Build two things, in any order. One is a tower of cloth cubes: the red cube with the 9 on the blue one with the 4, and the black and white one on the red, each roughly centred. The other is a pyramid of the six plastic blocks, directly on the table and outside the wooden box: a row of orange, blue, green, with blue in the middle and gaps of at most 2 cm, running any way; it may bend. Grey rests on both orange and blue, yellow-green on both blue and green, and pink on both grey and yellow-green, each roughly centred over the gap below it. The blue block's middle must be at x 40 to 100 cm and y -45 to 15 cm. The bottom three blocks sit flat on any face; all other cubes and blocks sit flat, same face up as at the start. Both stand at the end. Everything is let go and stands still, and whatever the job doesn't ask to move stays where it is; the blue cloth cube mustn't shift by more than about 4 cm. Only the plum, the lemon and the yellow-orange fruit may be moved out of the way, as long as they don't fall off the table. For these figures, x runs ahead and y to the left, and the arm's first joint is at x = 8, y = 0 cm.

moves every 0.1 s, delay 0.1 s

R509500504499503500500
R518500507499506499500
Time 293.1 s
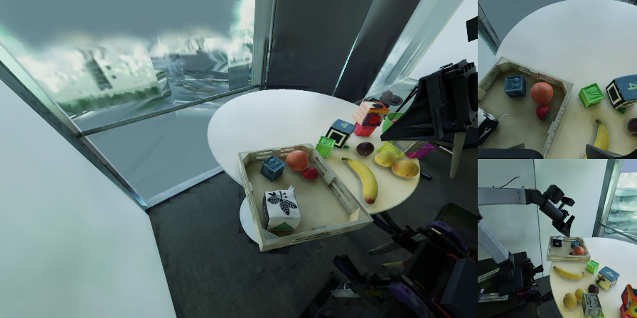C546 R584546316460566564585499553075

R530500512498510499500
R539501514497513498500
R539501512496513498500
R540503511495513498500
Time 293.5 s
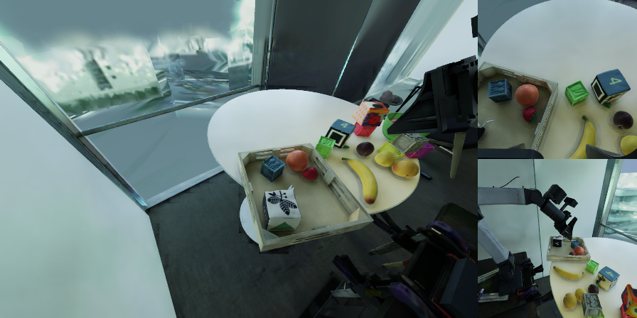C546 R594545322469566568591499541075

R541504510494513497500
R544506511494513497500
R533508508493509497500
R532511508493509498500
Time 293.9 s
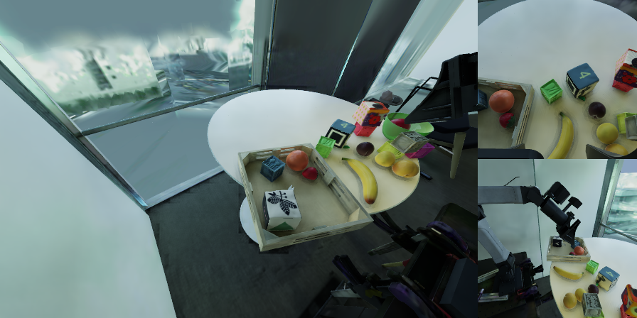C546 R608543327481567572596499526075

R533511509492510498500
R540510511492512498500
R532509508493509499500
R531509507493509499500
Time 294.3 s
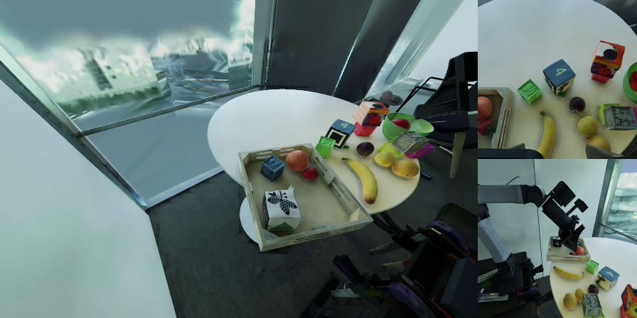C546 R619544331491569571599499513075

R533510508492510499500
R537509511492512500500
R531509508492509500500
R526510505493508500500
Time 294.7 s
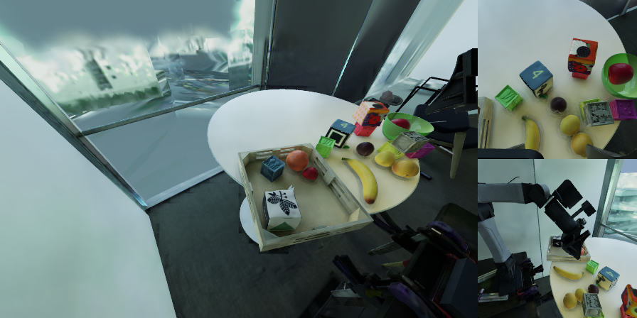C546 R630544335500572570600499501075

R521510503493507500500
R520510503493506500500
R519510503493506501500
R517509502494505501500
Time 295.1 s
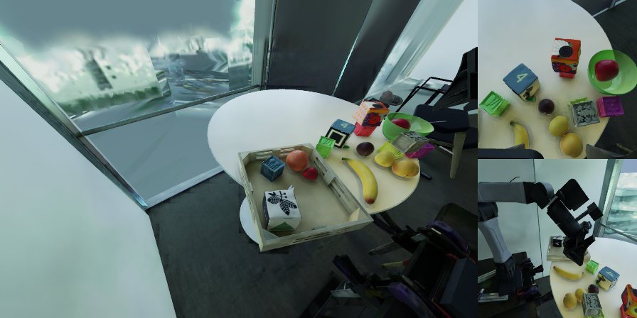C546 R636544338505573568600499494075

R513509500494504501500
R510509499494503501500
R508509499494503501500
R509510499495503501500
